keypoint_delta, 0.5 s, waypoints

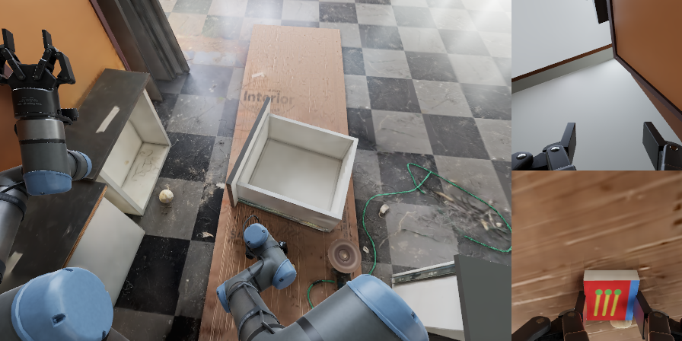R 108 1060 174, 35 92 -14, 38 -1 92, 43. L -459 311 492, -9 -55 83, -96 -16 -21, 61. Camera 1091, 0 87 50, 100 0 0

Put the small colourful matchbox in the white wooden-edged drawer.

R503436508518499540485500466 L500500500504500501496499499
